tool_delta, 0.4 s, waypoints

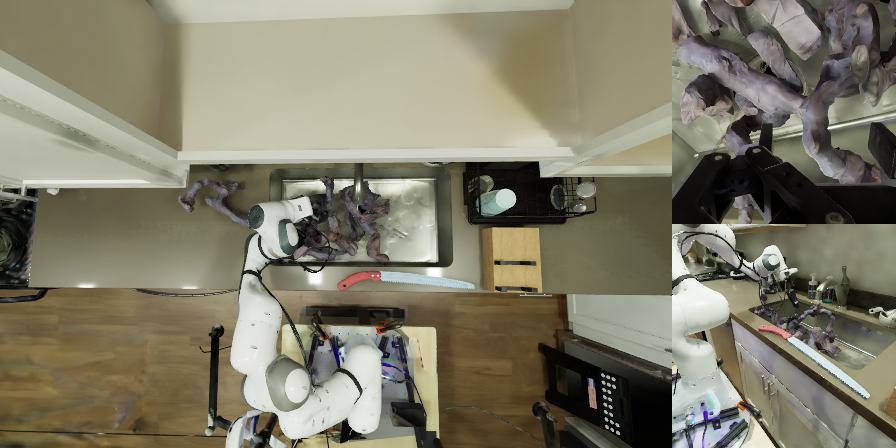R -132 1131 169, 44 88 20, -81 29 52, 71. Camera 1150, -6 99 10, 100 6 0

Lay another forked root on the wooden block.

R485506511500495497499
